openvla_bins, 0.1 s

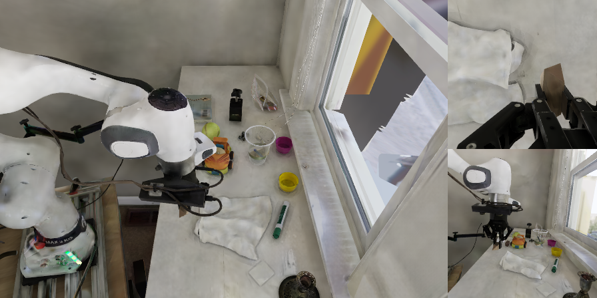R -101 146 797, 1 70 71, -99 -8 9, 21. Camera 742, 0 -70 -71

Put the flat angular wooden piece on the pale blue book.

125 112 143 128 128 128 1
